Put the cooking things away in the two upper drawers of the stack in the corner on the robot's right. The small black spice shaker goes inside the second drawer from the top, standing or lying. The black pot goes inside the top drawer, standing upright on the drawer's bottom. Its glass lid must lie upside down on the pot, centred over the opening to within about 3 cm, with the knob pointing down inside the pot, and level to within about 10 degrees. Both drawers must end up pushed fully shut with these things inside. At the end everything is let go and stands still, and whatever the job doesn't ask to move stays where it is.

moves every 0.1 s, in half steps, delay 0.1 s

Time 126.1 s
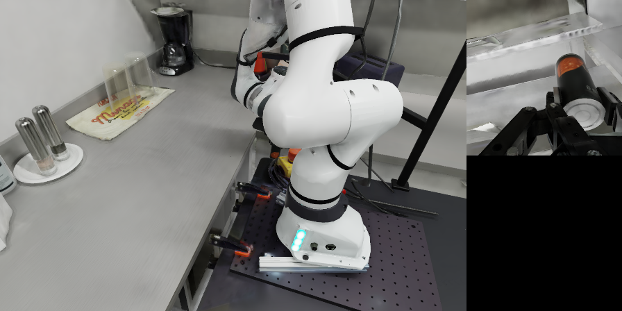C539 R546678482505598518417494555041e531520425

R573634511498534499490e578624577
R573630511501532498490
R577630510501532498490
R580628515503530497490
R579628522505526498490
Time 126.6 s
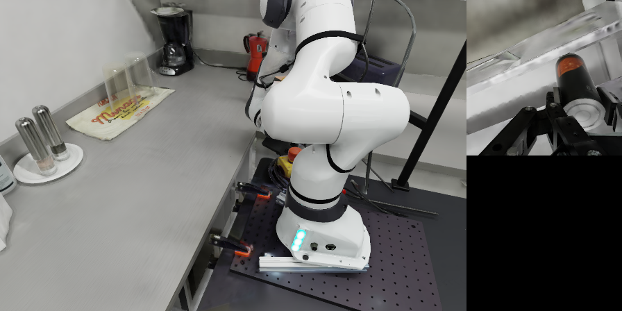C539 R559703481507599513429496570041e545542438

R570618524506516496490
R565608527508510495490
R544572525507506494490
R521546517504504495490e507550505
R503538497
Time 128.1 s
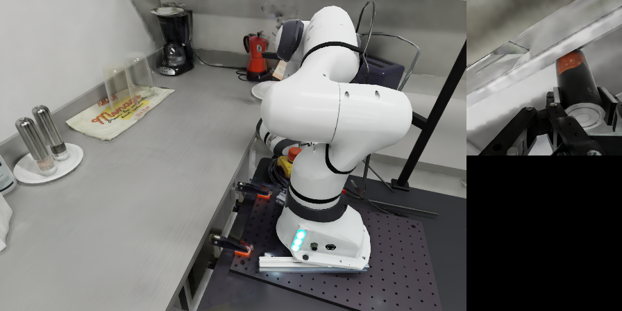C539 R571723485510598515435495576041e556564442

R501498496
R500498496
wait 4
R503498508503498497490
R508496518507496492490
R515502527509494488490
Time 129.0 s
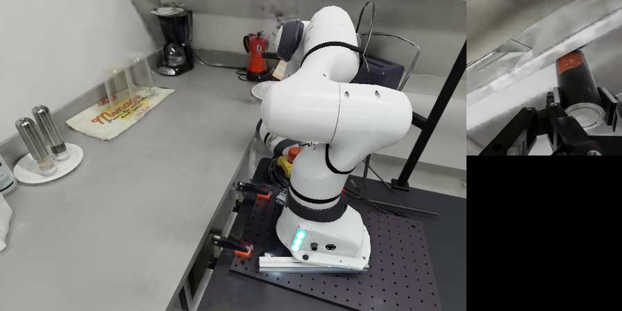C539 R572723484512598516434496575041e556564442

R518510537511494487490
R522526538511494489490
R523542536510494491490
R527558530508496495490
R531568525508496497490
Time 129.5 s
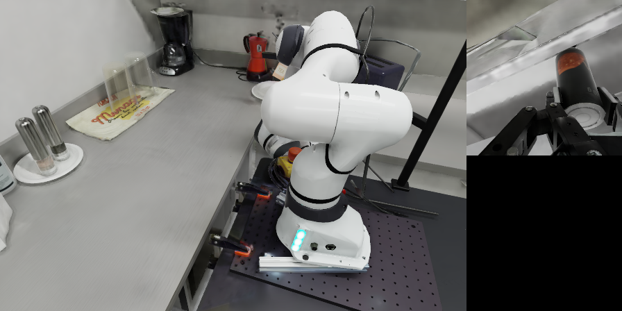C539 R575724486518596520430498571041e557568442

R535584515508492497490e521590491
R537604503506488496490e523606485
R535600503505478491490
R529588509506472489490
R519576518508466490490
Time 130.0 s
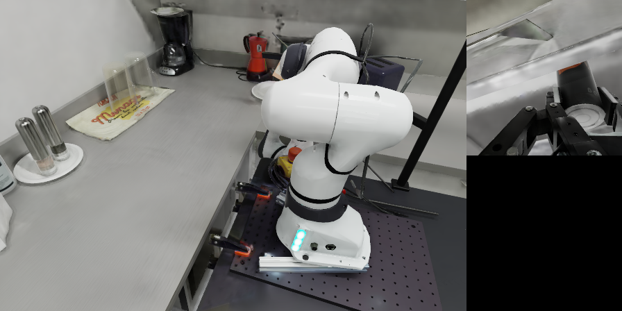C539 R579737486518596523424499565041e561580440

R514570525507462492490
R517562534507462494490
R521558540505464493490
R524548543504470495490e503560480
R524542543503476497490
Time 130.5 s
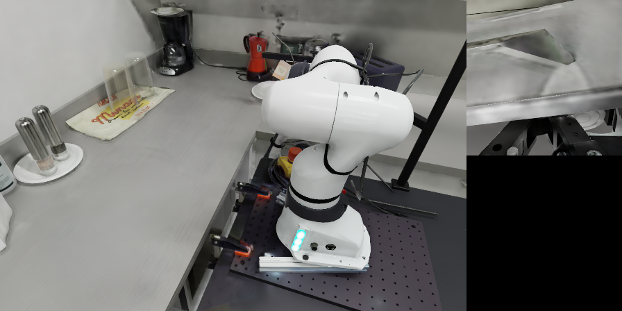C539 R579748486515595529412499548041e564591437

R519536539501482498490
R516530536501486498490
R513522533503490499490
R512514530503494499490
R512512524501496498517
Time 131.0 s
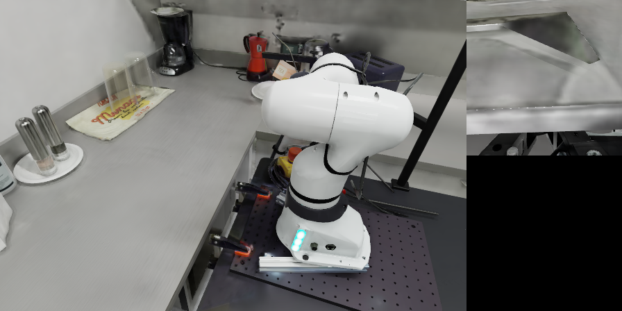C539 R581752489513594530408500539041e565596436

R513508522501498498517
R513508522501498498517
R513506522501498498512
R510506519
R506506513
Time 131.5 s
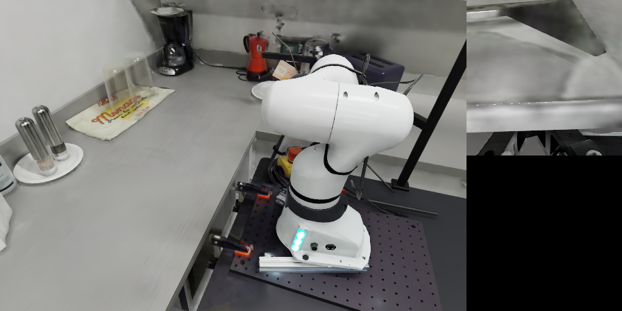C539 R582753490513594531408500539058e564598435

R502504507
hold
hold
hold
hold
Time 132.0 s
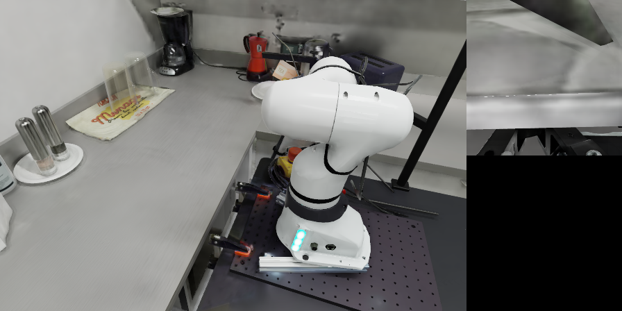C539 R582754492513594531407500538058e564599435

R503498499
hold
hold
hold
hold
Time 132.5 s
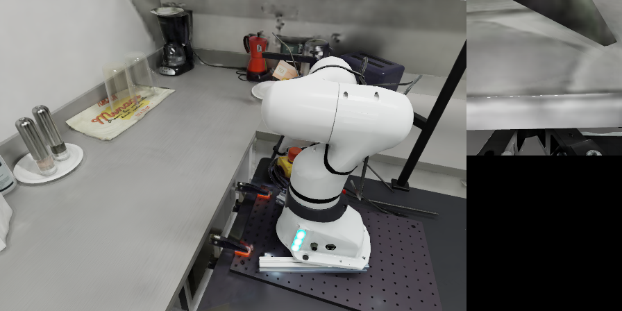C539 R582754492513594531408500538058e564599435

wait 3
R500486500504512501500
R499476502506524502500
R497462501508536501500
R494450498510544502500
R490442486507548503500
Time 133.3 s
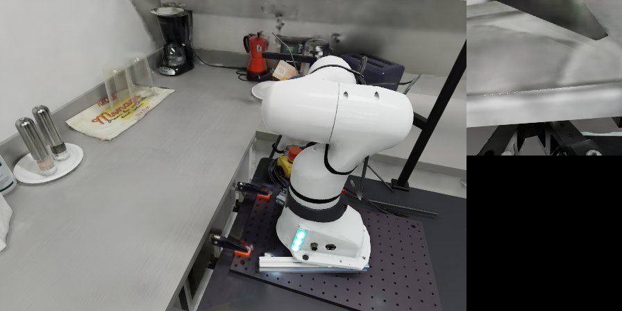C539 R583752492516594531412500547058e562598435

R488438470505550504500
R487432461497550507500
R487426456489548511500e460398532
R477412465485542516489e458376531
R469400473481538521489
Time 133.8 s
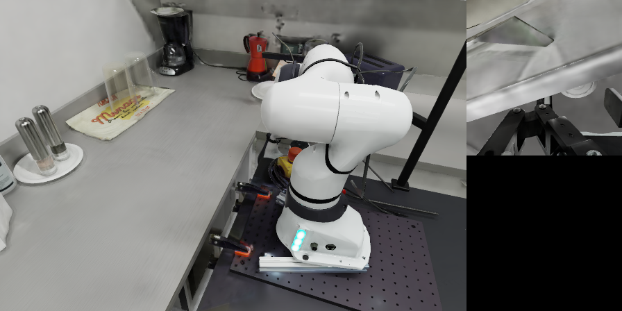C539 R581744489521594526428497570057e557589439

R466400461477526521482
R460402446473516522490
R467428423466502521484
R475450407462494522493
R489468421471494515494
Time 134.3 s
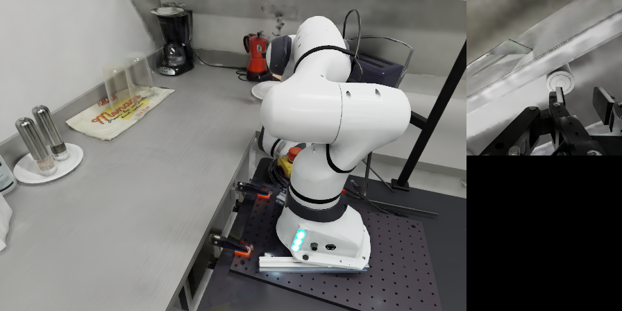C539 R574731485510599510435499576033e551570443

R498478444483496506500
R503484465491498501500
R503488475
R503488482
R505488487
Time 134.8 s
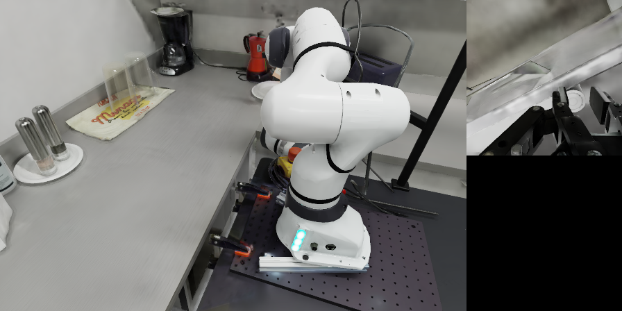C539 R572730478505600501434502575030e549565443

R504488489
R503490493
R501494498
hold
hold
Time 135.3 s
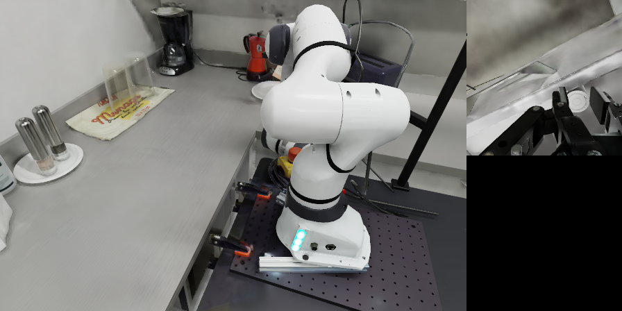C539 R573728476505600500433504574030e549563442

hold
hold
hold
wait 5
R496500481492494505500
R491496462483488511500
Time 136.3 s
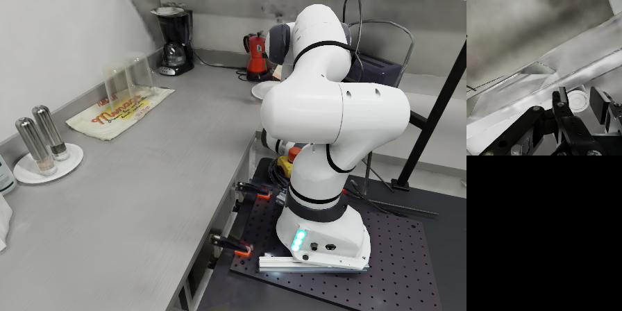C539 R573728476505600500434504575030e549562442

R500506438475484514500
R509514420471480515500
R520526409471478515500
R527538407473476513500
R533552418479476509500
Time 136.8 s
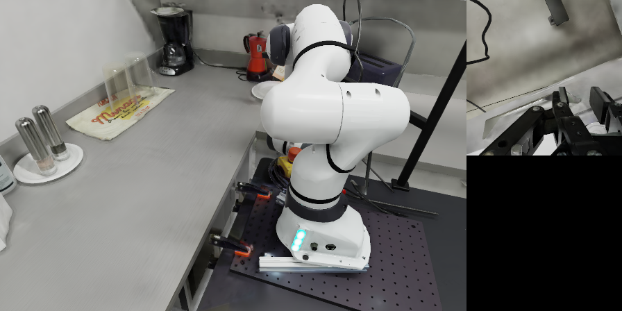C539 R573731464498599483427510568030e550563442

R540564429483476506500
R541566466494478500500
R540564500504480495500
R533550525510484495500
R526536538513486494500
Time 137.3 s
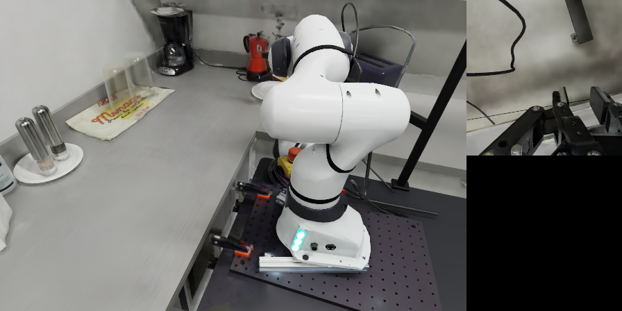C539 R580739452499596474421516559030e552570442

R523524541513490494500
R520518542514490492500
R520514538514492492500
R519514535512492492500
R518514532512492492500
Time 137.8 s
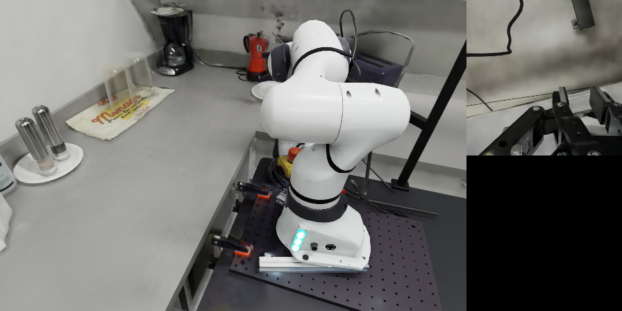C539 R583741457503598478420515557030e552574442

R520514538514494490500e503522499
R523514547517496489500
R524514554520498486500
R526512561523500485500
R526512566525502484500
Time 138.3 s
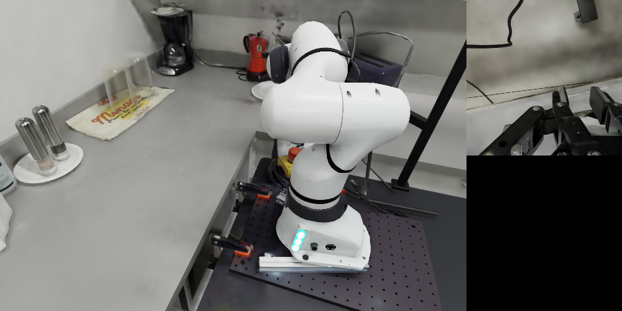C539 R584742459507598481419516556030e551575442

R527512570526502482500
R528512573529502479500
R529512575532502478500
R529510575532502478500
R529510575533502476500
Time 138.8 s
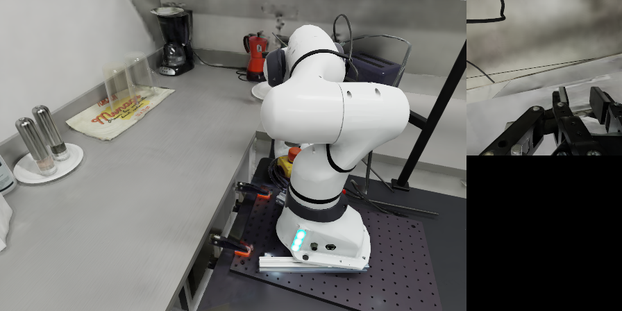C539 R586742467515599493420517558030e549578442

R529508575533500476500
R530506573533500476500
R529504571532498478500
R525504565529498481500
R523502558526498482500
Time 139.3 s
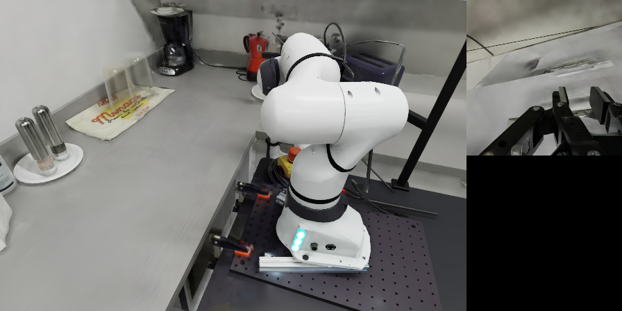C539 R589743475526596506422517560030e545583441

R521500551523500485500
R519498546522500487500
R516498538517500489500
R513498533514500492500
R513498528511500493500
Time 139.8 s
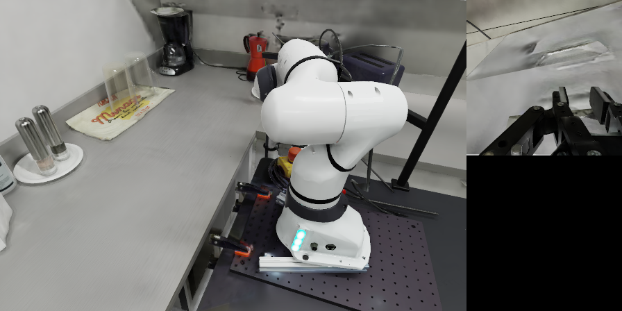C539 R591743479531594514422517561030e543587440

R512496526511500493500
R512496526511500493500
R512496526511500493500
R512496524510500495500
R509496521508500497500
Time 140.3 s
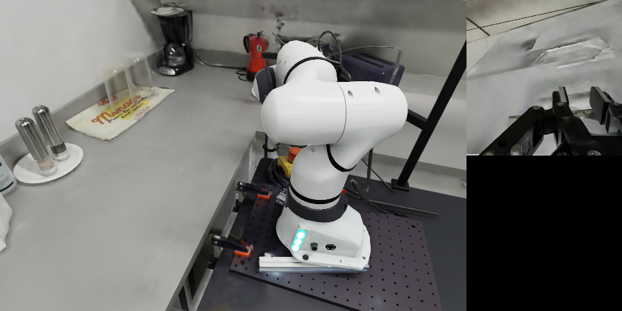C539 R591743480533593516423516561030e542588440

R508496514
R506496507
R505496504
R504494506
R504494506
R505496504
R505496504
R504494506
R504494506
R505494504
R505494504
R504496506
R502488484490512509500
R502482462480526518500
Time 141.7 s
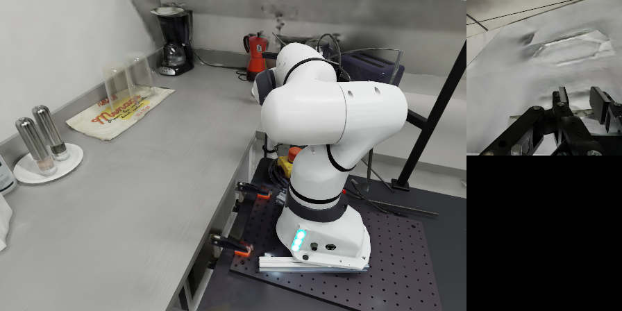C539 R592743482534592518424516562030e542589440

R472468449470534527500
R437456440464536538500
R403444435466532538500
R380434433467526537500
R500500500500500500500
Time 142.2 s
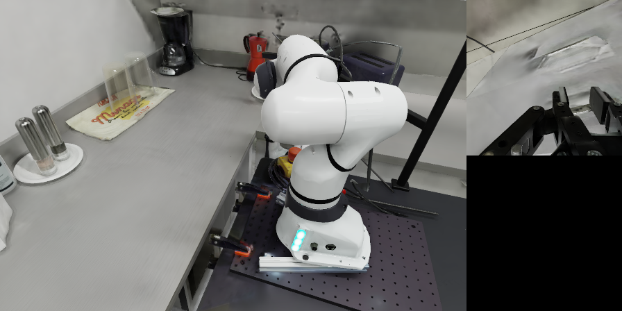C539 R592741481528596508431514571030e542584441

R500500500
R508508495
R498518476496498500500
R493520467492498503500
R489520466492498503500
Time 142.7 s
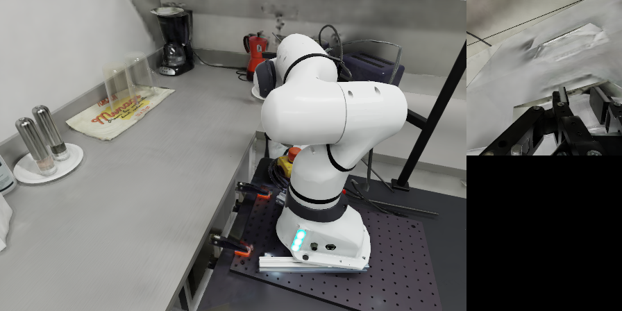C539 R593738485530595512432512572030e542583441

R489520466490498503500
R488520459490498503500
R488518453490498503500
R484516447488498504500
R479514443488500504500
R470512444488504508500
R462510443488506510500
R454506446488510515500
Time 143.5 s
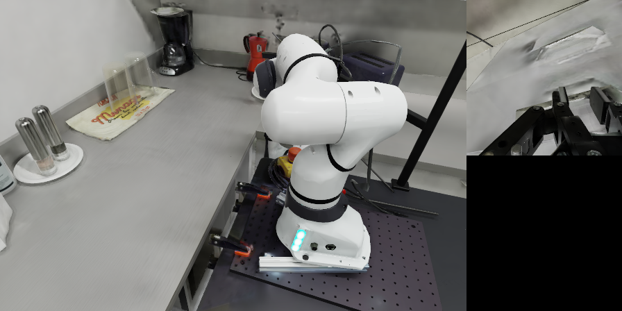C539 R592739483530595511431513572030e542583441

R451502456490514515500
R461494468492512514500
R469488475493510512500
R476486478494510511500
R478486479492508510500
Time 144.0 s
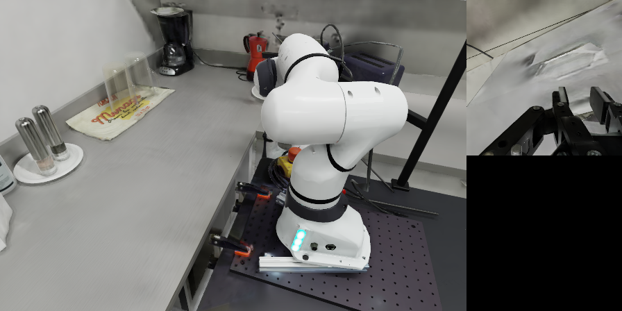C539 R588741479527596509433512573030e542583441

R478486479493506508500
R476488478493506508500
R481488482493506506500
R486490486496506505500
R495492492
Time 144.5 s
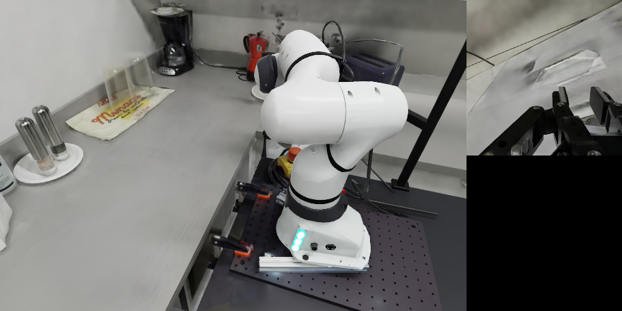C539 R586740477524597506434512574030e543581442

R498498495
hold
R503504499
R504504501
R503504503
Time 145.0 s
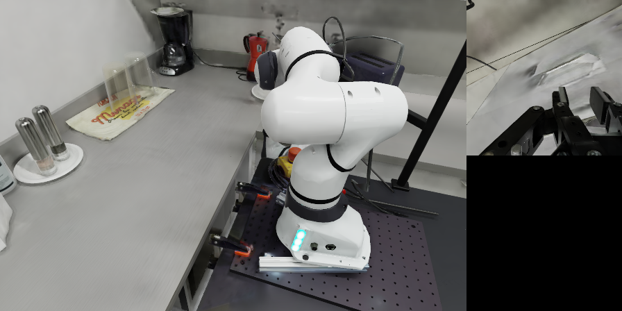C539 R585739476523597504435512575030e543578442

R503504503
R503504503
R503504503
R503504503
R503504503
R500502511
R497500518503498499500
R488500519501500503500
R481502516500504504500
R475502510500508506500
R468502505499512508500
R475500503498508506500
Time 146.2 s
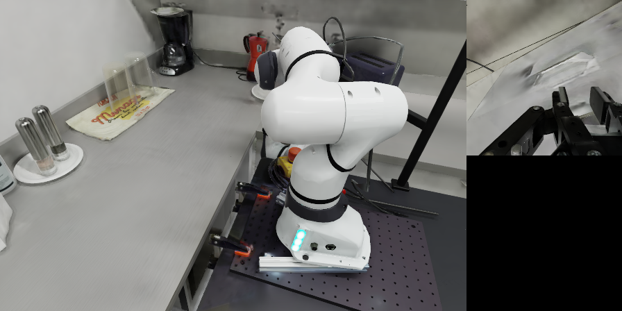C539 R583739478521598505437510577030e543578442

R482498502498506506500
R489496502
R491496501
R493496502
R493494502
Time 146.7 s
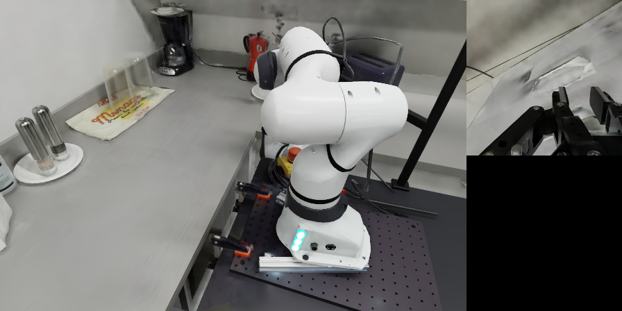C539 R582739478519598504439509579030e542578442

R493494502
R495494502
R497496501
hold
R500500496
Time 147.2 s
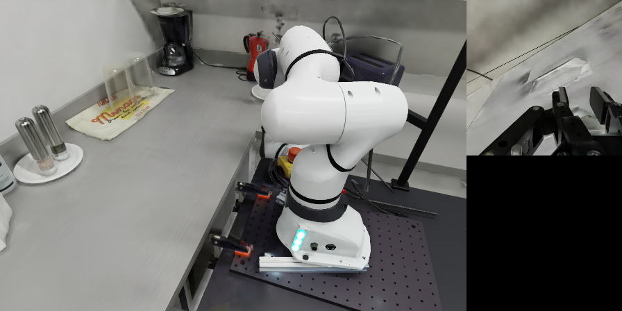C539 R581739479518598504439508579030e542578442

R502500494
R502500494
R504500495
R503500497
hold
hold
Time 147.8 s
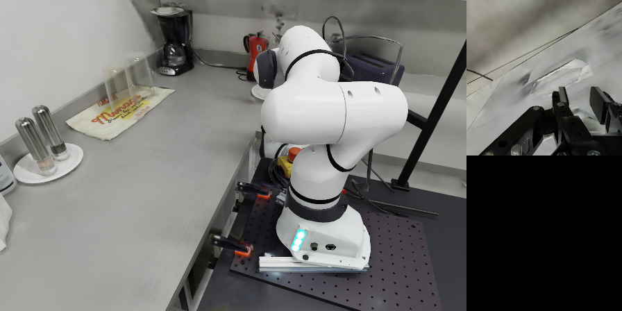C539 R581739479518598503439508579030e542577442

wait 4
R493498497499504502500
R483496494500508504500
R473494492499512508500
R466494494498514512500
R459492495499518515500
R458488497499518515500
R456486496498520516500
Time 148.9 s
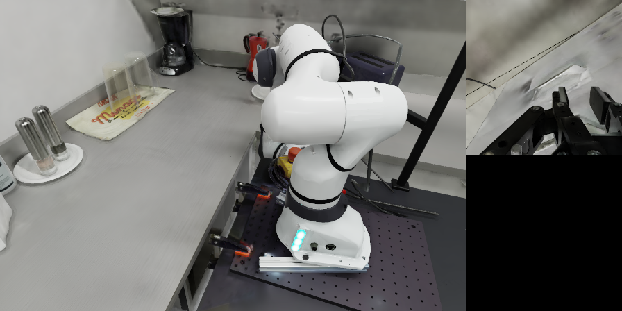C539 R577739477515599502445507583030e541576442

R456484496498520516500
R454480497498522516500
R454476497499522519500
R449472498499522519500
R449470500499522519500
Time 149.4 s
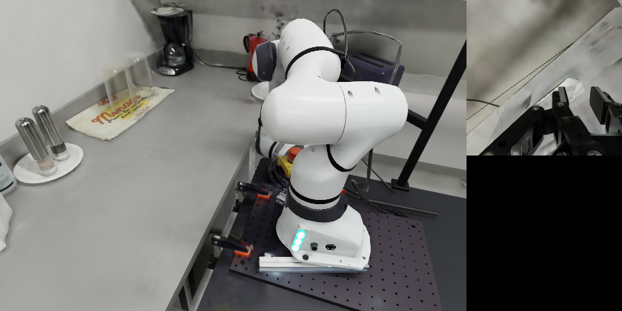C539 R570736477508600499454504589030e541572442

R448464502499522519500
R446462501499522519500
R446458501500522517500
R446454501500522517500
R444450500498522516500
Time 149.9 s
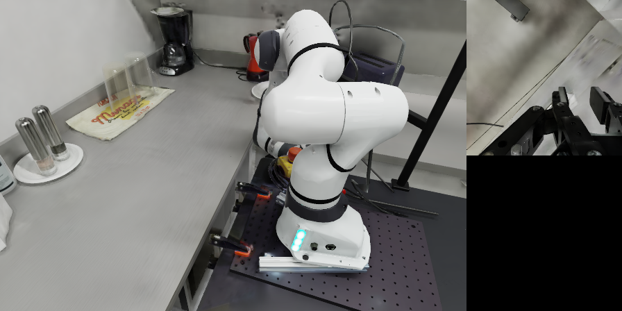C539 R561731477499600499466501594030e542566442

R444446500498522516500
R444442500499522515500e517436494
R445438498499520513500
R448430497501520513500
R452424497502518511500
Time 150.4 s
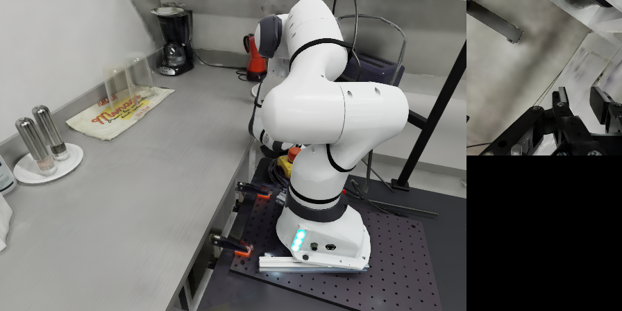C539 R551723478492600499478499597030e542557442

R458410499502520511500
R461400500503520510500
R464384499505520508505
R465372497505518508505
R471358493507516509515
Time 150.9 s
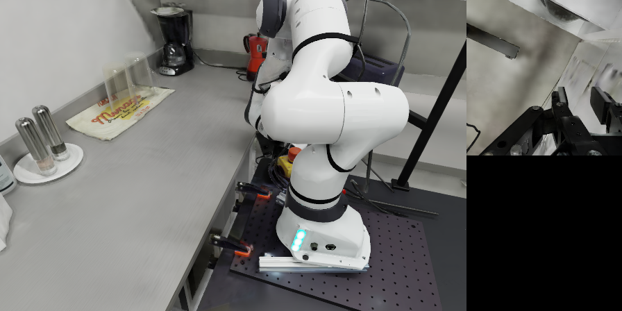C539 R544709478487599502489497599034e542543438

R478346491510516508511
R485340488511514506519
R490336486513512505511
R496340483514510503519
R498344482516510504511
